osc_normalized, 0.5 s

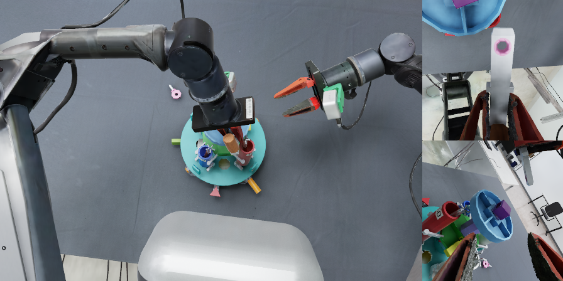R 455 -99 290, -45 86 -25, 48 47 74, 41. L 354 0 338, -26 -34 -91, 15 -94 31, 14. Camera 159 23 1027, 26 3 -96, 10 -99 0

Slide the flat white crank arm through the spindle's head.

[0.007, -0.019, -0.015, 0.000, 0.000, 0.000, -0.02, -0.031, -0.044, -0.136, 0.186, -0.125, 0.144, 1.00]
